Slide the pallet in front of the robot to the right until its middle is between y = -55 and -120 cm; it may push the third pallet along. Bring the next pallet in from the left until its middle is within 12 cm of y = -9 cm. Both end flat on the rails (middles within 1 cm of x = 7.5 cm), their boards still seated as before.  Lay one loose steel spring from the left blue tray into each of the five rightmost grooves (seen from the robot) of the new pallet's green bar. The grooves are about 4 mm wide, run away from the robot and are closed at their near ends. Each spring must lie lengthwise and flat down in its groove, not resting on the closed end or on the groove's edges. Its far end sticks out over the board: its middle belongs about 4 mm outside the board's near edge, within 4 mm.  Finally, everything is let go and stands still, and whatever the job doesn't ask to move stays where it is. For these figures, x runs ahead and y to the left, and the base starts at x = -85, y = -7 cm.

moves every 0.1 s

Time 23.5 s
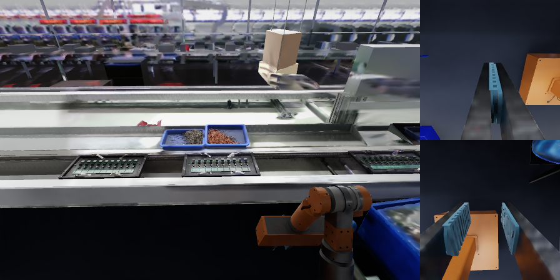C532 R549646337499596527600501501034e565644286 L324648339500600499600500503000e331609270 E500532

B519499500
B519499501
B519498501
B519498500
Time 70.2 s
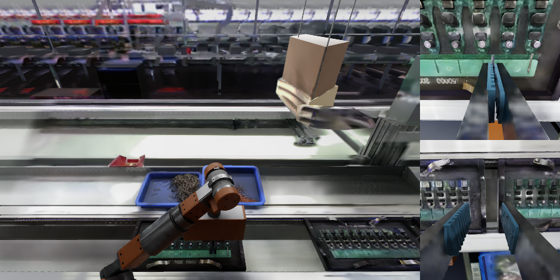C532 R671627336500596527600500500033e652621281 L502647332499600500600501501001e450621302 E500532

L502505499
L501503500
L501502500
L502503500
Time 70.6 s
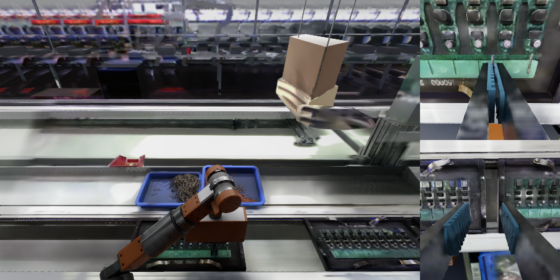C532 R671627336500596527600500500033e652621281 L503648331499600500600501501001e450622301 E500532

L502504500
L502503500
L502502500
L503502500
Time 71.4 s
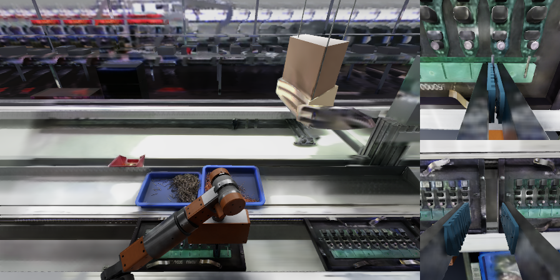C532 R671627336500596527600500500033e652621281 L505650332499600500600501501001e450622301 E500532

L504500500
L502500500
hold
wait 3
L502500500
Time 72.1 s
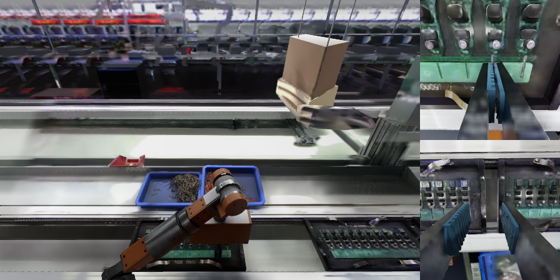C532 R671627336500596527600500500033e652621281 L506651331499600500600501501001e451621301 E500532

L503500500
hold
hold
hold
hold
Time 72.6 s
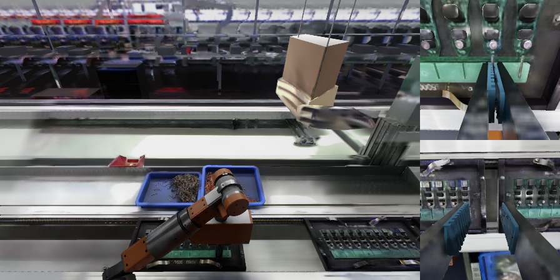C532 R671627336500596527600500500033e652621281 L507651331499600500600501501001e451621301 E500532

L500500499500500499514
L500500500500500499514
L500500500500500500507
hold
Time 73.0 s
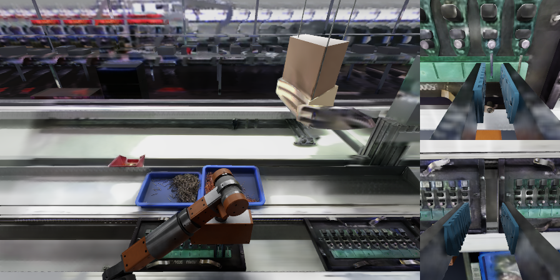C532 R671627336500596527600500500033e652621281 L507651331499600500600501501014e452621301 E500532

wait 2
L500489500
L500478500
L501485501
L501496500
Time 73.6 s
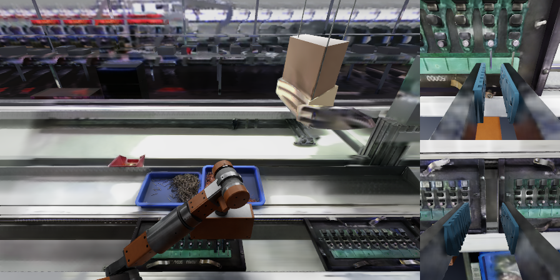C532 R671627336500596527600500500033e652621281 L507645332499600501600501501014e453618302 E500532

hold
hold
L500494500
L500488500
L492479508500508500500
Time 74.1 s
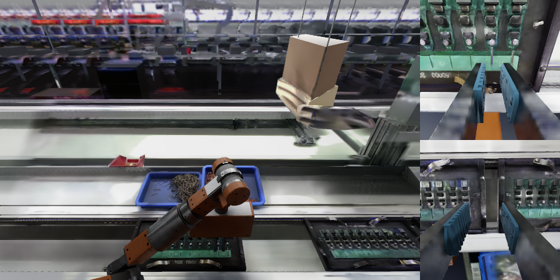C532 R671627336500596527600500500033e652621281 L506642332499600500600501498014e453616304 E500532

L484472515500516500500
L476470523500517500500
L471470528500517500500e471474532
L469470530501517500500e467471532
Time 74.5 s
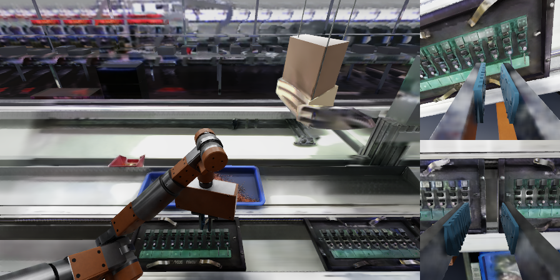C532 R671627336500596527600500500033e652621281 L496629341499600499596501471014e445607314 E500532

L467469531501517500500
L468470530501517500500
L468469530501517500500
L468469529500517500500
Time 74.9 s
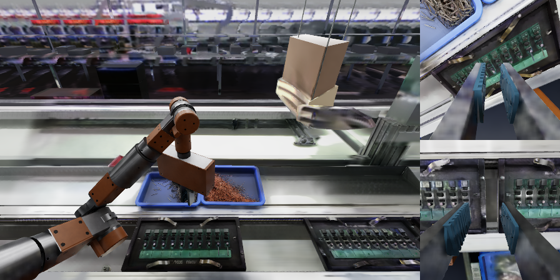C532 R671627336500596527600500500033e652621281 L482616353499600500584500446014e433595324 E500532

L468470529500517500500
L482483517501533500500
L495495504501548500500
L498499500500527500500e497498501
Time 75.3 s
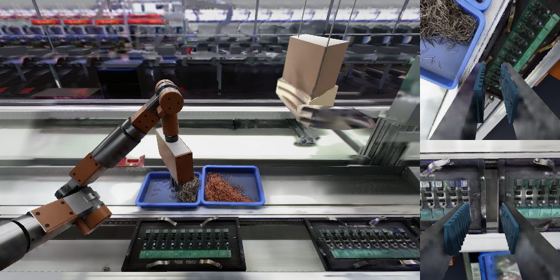C532 R670627336500596527600500500033e652621281 L475610359500600500548500412014e424586329 E500532

L498499501500504500500e504503498
hold
hold
hold
L497508506e494501501
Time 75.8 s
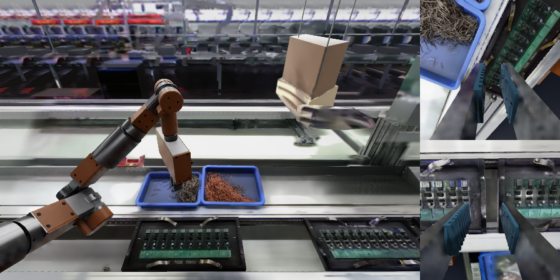C532 R671627336500596527600500500033e652621281 L475610360500600500546500411014e423587329 E500532

L486527523499503500500e478504502
L467549541498505500500e460506502
L448564551499504500500e448508500
L434567551500503501500e446507498
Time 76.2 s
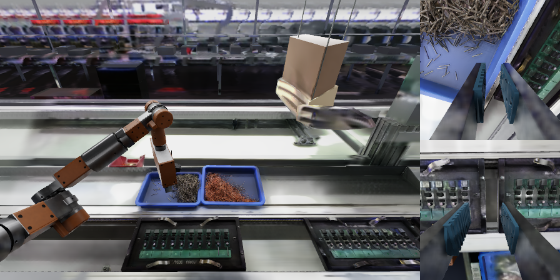C532 R670627336500596527600500500033e652621281 L460632378502600499539499408014e409589329 E500532

L433557542501503502500e454504496
L452535526e471502496
L480513509e489501498
L496502501
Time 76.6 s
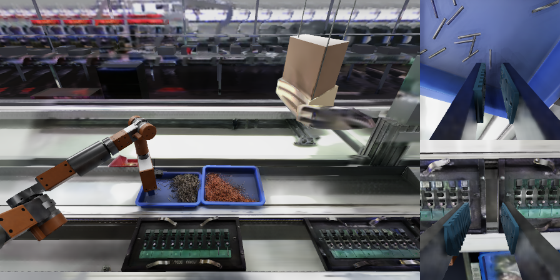C532 R670627336500596527600500500033e652621281 L443645387500600499538500407014e397590328 E500532

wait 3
L500502500
L500504500
L500504500
L500503500e506510497
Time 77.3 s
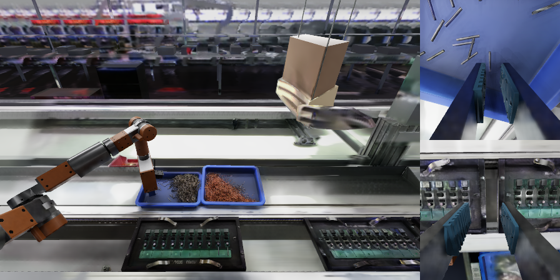C532 R670627336500596527600500500033e652621281 L444646387500600500537500407014e397591327 E500532

L500503500e507511497
L502504499
L500504500
L500503500
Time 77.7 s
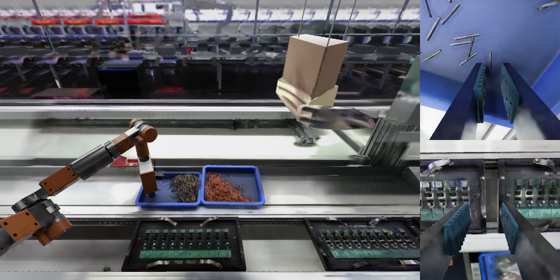C532 R670627336500596527600500500033e652621281 L444648387500600500537500407014e399594327 E500532

L500503500
L500504500
L500504500
L500503500e504507498
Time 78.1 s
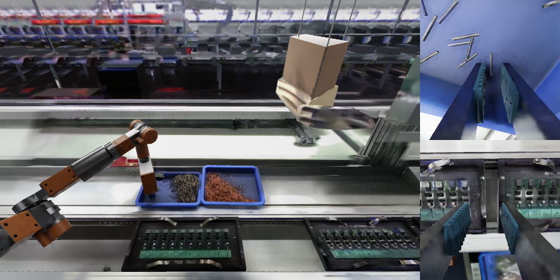C532 R670627336500596527600500500033e652621281 L443649387500600500537500407014e399594326 E500532

L500502500e504507497
L501503499
L500503499
L500503500
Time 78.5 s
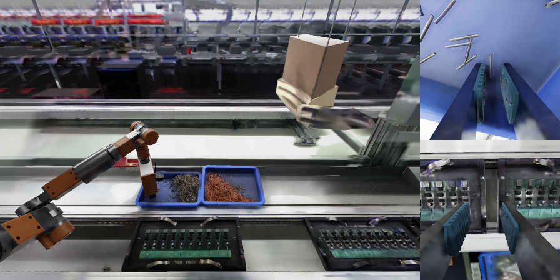C532 R670627336500596527600500500033e652621281 L444650387500600500537500407014e400596326 E500532

L500503500
L500500500
L500500500
L500501499
L500499499
L499498500
hold
L500500500500500500486
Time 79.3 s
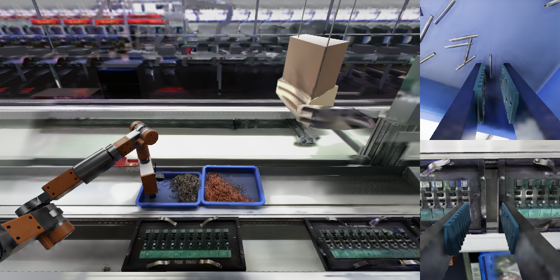C532 R670627336500596527600500500033e652621281 L444650387500600500537500407010e400596326 E500532

L500500499500500500486
L500500500500500500495
hold
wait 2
L500494500
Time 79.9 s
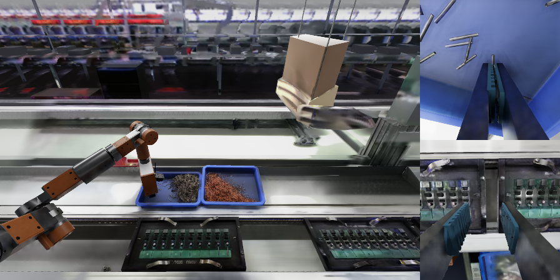C532 R670627336500596527600500500033e652621281 L444650387500600500537500407001e400596326 E500532

L500488500
L500477500
L500468500
L508467493501491500500
